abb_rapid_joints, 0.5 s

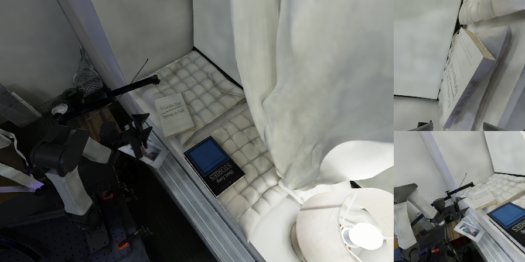R joints 50 112 32 67 45 84, 350 276 90, 98 8 -17, -14 -29 -95, 74. Camera 297 -271 891, 24 43 -87, 88 -48 0
MoveAbsJ [49.7,112.5,31.6,67.2,44.6,83.5], vmax, fine, tool0;
g_MoveTo 73.7;

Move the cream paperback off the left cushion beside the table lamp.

MoveAbsJ [50.1,122.6,33.4,81.1,47.2,92.0], vmax, fine, tool0;
